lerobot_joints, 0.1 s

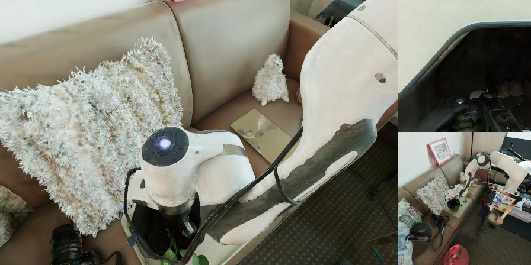R joints -13 82 39 -87 -74 140 -27, 554 261 90, 0 0 -100, -100 1 0, 29. Camera 381 338 697, 49 -39 -78, -60 -80 2
{"j1.pos": -12.7, "j2.pos": 82.0, "j3.pos": 39.2, "j4.pos": -87.1, "j5.pos": -74.3, "j6.pos": 139.7, "j7.pos": -27.2, "grip.pos": 32}

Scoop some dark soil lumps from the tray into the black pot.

{"j1.pos": -12.9, "j2.pos": 81.9, "j3.pos": 39.4, "j4.pos": -87.5, "j5.pos": -74.2, "j6.pos": 139.7, "j7.pos": -27.1, "grip.pos": 0}
